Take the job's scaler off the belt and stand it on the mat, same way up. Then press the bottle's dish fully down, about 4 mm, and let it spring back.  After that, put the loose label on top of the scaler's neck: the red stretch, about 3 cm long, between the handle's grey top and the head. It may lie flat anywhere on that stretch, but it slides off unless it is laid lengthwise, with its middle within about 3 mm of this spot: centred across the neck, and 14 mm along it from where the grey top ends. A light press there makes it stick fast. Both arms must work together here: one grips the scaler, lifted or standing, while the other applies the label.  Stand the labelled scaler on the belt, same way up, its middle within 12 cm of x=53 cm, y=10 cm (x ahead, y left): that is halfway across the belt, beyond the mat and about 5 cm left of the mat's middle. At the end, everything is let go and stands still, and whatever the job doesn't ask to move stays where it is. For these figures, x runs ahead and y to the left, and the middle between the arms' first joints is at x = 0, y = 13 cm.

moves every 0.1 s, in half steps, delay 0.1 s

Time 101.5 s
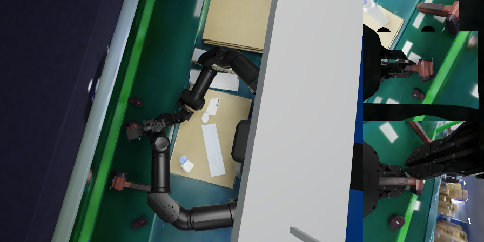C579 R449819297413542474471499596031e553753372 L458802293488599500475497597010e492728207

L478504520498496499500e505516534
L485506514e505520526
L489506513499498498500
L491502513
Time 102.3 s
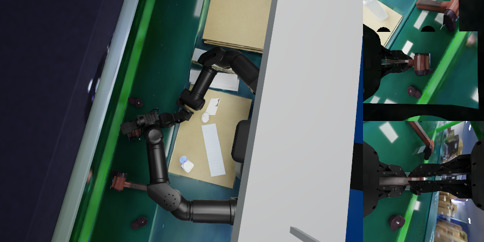C579 R449819297413542474471499596031e553753372 L453803298489599497473499596010e493730216

L495504505
L499502502e502514506
Le501514504
L505502503
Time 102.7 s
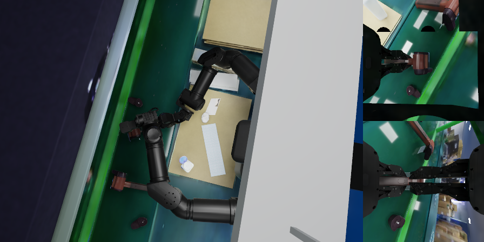C579 R449819297413542474471499596031e553753372 L452803299489599497473500596010e493731217

hold
hold
L496508499
L494512500
L496510501
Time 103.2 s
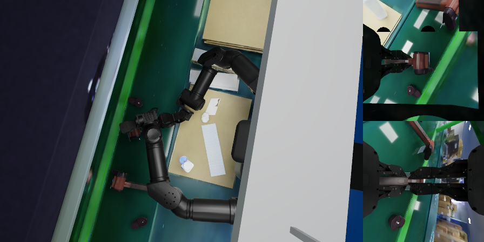C579 R449819297413542474471499596031e553753372 L451804298489599497472500596010e493732217

L498510501
L496512501
L496512499
L498510499
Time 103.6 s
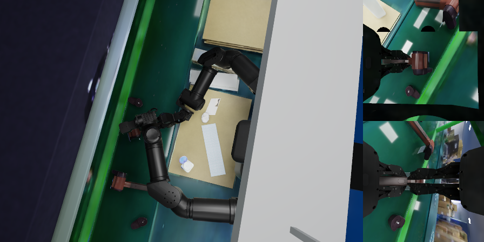C579 R449819297413542474471499596031e553753372 L451806298489599497472500596010e494733218

L498510499
L498510499
L499508498
L500504500
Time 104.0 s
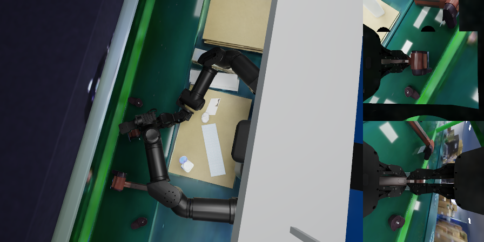C579 R449819297413542474471499596031e553753372 L450807298489599497472499596010e494733218

L500504500
L500504500
L500504500
L500504500
L500504500
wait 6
L502504499498498501511
L502504499498498501511
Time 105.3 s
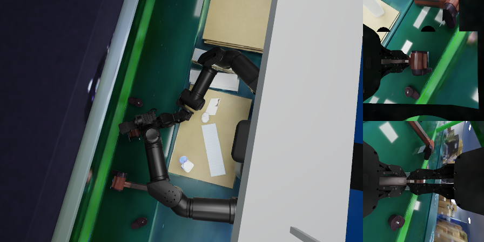C579 R449819297413542474471499596031e553753372 L450807298489599497472500596012e494733218

L501502498499500498508
hold
hold
hold
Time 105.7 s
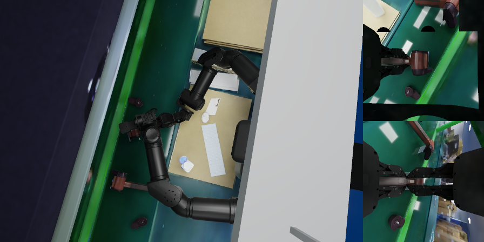C579 R449819297413542474471499596031e553753372 L450807299489599497473500596019e494733218

hold
L502494499
L504488501
L507480504
L511472510
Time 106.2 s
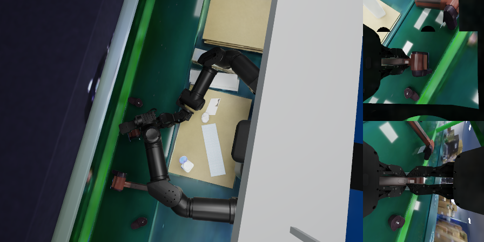C579 R449819297413542474471499596031e553753372 L451807297490599496471501596019e494733218

L507476511502502501481
L504484509502502501481
L500498506502502501488
L496506507
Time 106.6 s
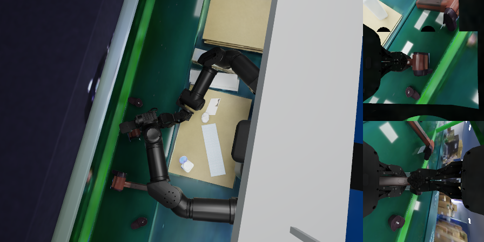C579 R449819297413542474471499596031e553753372 L451805298490599496471501596000e494732218

L495510503
L495512503
L495508505
L495510505
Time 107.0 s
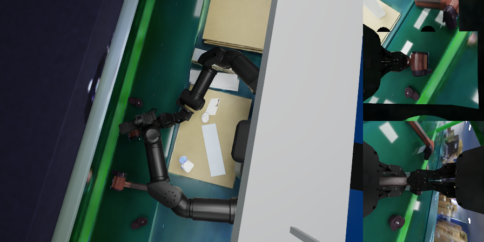C579 R449819297413542474471499596031e553753372 L450806298489599496472500596000e494733218

L497510503
L499508502
L503496503
L510484506
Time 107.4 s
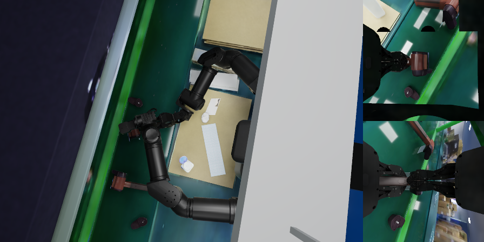C579 R449819297413542475471499596031e553753372 L450806298489599497472500596000e494732218

L517460508500500500517
L522436513500502500517
L512448515503504503514
L503476512503502503506
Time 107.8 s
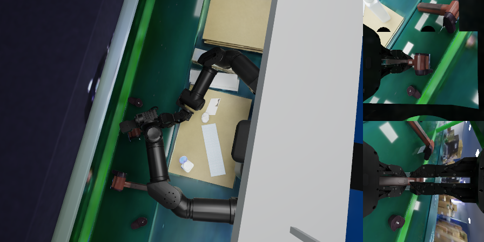C579 R449819297413542474471499596031e553753372 L453799298489599496471501596015e493730217

L502492506
L502494506
L502494508
L502494506
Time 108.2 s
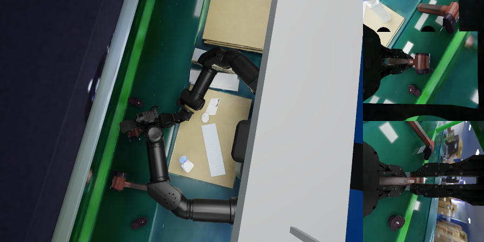C579 R449819297413542474471499596031e553753372 L453799298489599496471501596016e493730217

L502494506
L502496506
L501498504
hold
hold
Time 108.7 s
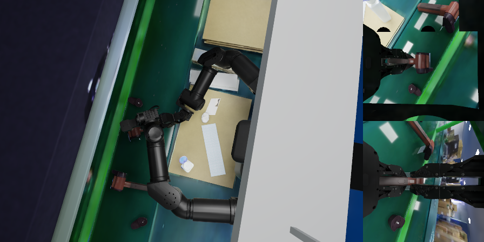C579 R449819297413542474471499596031e553753372 L453798299489599496472500596016e493729217

hold
R500500500499498498530 L488494501503508510500
R500500500499498498530 L475488500503514520500
R499500504500500500527 L482494496502508514500
R502504501502500499512 L486498493501508512500
R502504501 L478498487500510516500
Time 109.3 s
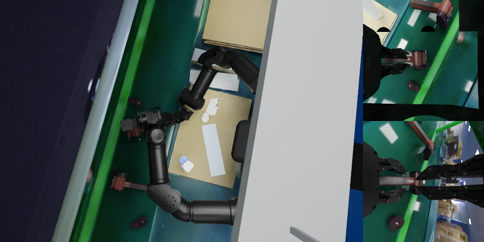C579 R449819297413542474471499596059e553752372 L449796300477597500480495598016e493728214

L475498482500510516500
L489502489500506508500
L493500483499504504500e498478484
L492494477497504505500e497474480
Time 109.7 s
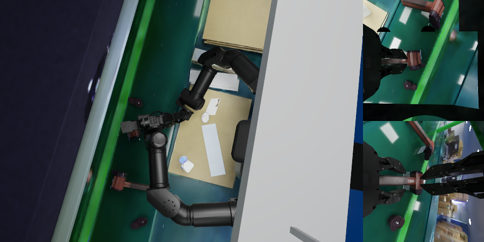C579 R449819297413543474470499596059e553752372 L446796297469595503486493599016e492727209

L485490467496502507500
L490494470498502507500
L492496471498504507500
L491494473497504505500
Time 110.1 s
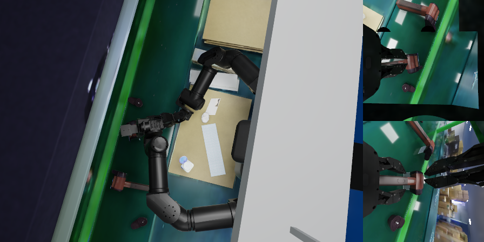C579 R449819297414543474470499596059e553752372 L444794291464593502488494599016e492723205

L495494472e501474481
L499492471497498503500e501472481
L498490468
L500494469496500501500
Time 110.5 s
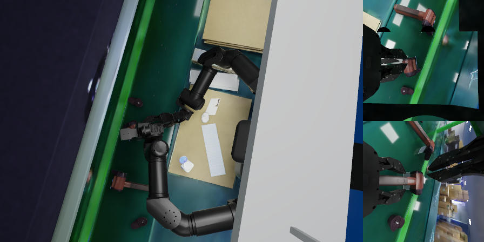C579 R449819297414543474470499596059e553752372 L443792286463593500489495599016e492720200

L498494468
L500492469496500501500
L501494473e502480485
R501494502 L504496474e502478485
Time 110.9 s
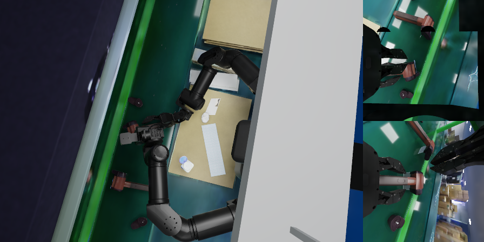C579 R449819297414543474470499596059e553752373 L443790281462593499489497599016e492718196

R502490501 L503494470496498501500
R501486502 L502494468
R500484500 L504494470
R501484502 L504496468498498499500
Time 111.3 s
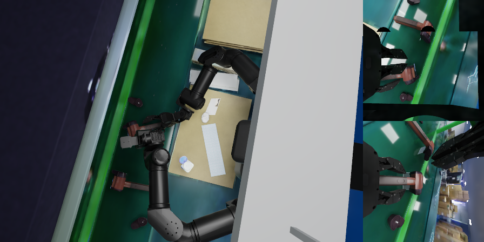C579 R450817297414543474470499595059e553751373 L444789275462592497488498599016e493715192

R501484502 L504496470
R501488502 L504496474496500499500
R500480500 L502500485e503482495
R502476501 L503502495e502484501
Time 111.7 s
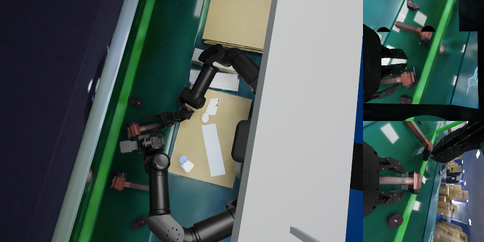C579 R451815297414543474470499595059e554750375 L444788271462592495488500599016e494714188

R501472502
R501476502
R501478502
R502480501
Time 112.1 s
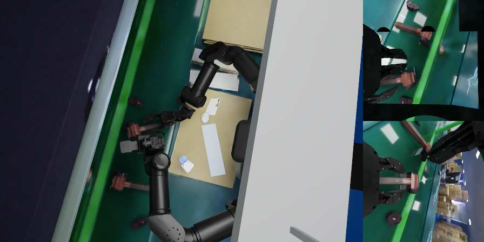C579 R451810297414543474470499595059e554748376 L444788270462592495488501599016e494712189

R501482502
R500484500
R501484502
R501486502
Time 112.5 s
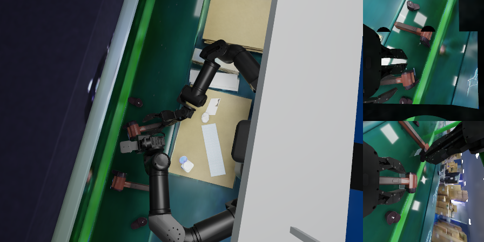C579 R452807298414543474470499595059e555746377 L444788270462592495488501599016e494712189

R499488502
R500488500
R500490500
R500490500
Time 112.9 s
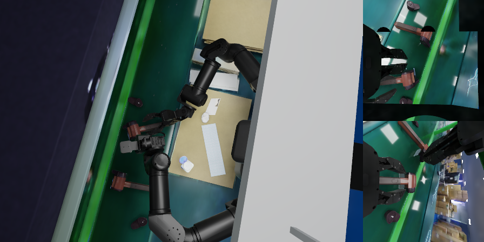C579 R452806298414543474470499595059e555745378 L444788270462592495488501599016e494712189

R501490502
R499490502
R499490502
R500490500 Le501490502
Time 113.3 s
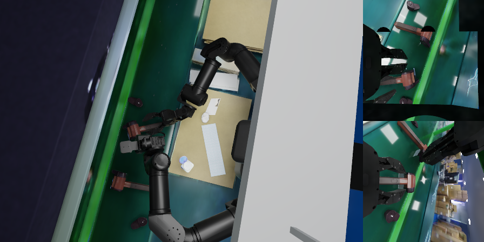C579 R452804298414543474470499595059e556744378 L444788270462592495488501599016e494712189

R500490500 Le501490502
R500490500
R499490502
R499490502
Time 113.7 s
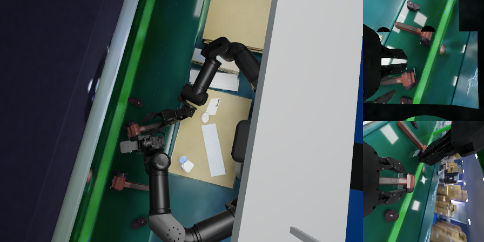C579 R453803298414543474470499595059e556744379 L444788270462592495488501599016e494711189

R499492502
R500496500
hold
hold
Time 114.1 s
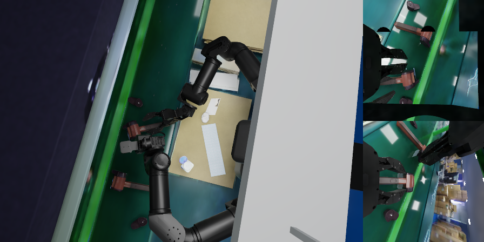C579 R453802298414543474470499595059e556743379 L444788270462592495488501599016e494711189

hold
hold
hold
hold
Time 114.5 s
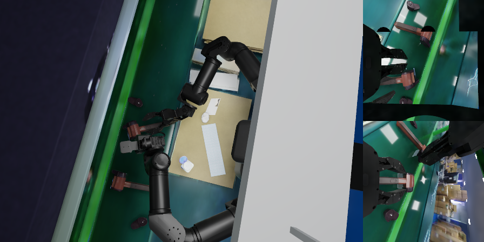C579 R453802298414543474470499595059e556743379 L444788270462592495488501599016e494711189

hold
hold
hold
hold
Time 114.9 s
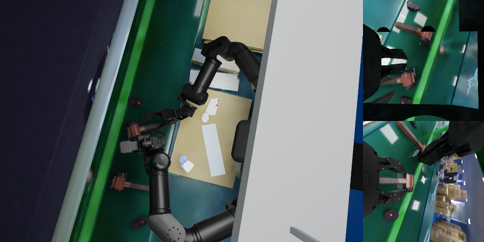C579 R453802298414543474470499596059e556743379 L444788270462592495488501599016e494711189

hold
hold
hold
hold
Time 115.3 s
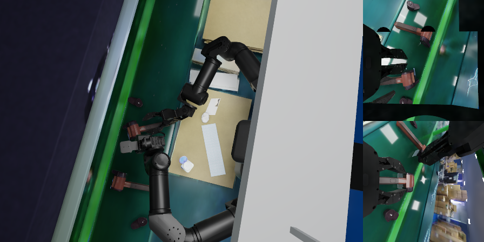C579 R453802298414543474470499596059e556743379 L444788270462592495488501599016e494711189

done
